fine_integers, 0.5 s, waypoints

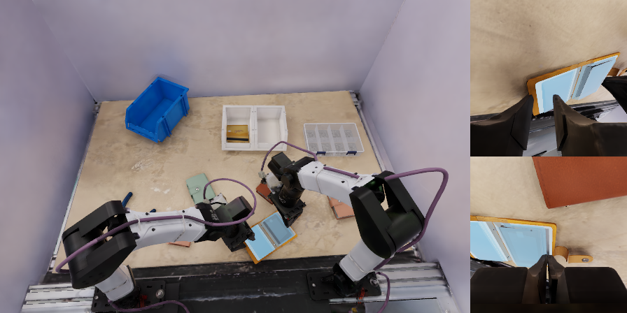R 188 -170 20, -10 13 -99, 49 -86 -16, 0. L 137 -36 22, 20 -33 -92, 47 -79 38, 29. Camera -90 3 864, 54 -2 -84, -5 -100 -1
18823,-16976,2008,-28875,-7745,897,0,13742,-3578,2233,26584,7343,1443,2861

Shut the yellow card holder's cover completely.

18750,-16913,1335,-28789,-7874,956,0,14301,-4445,4508,26080,7176,1579,2958
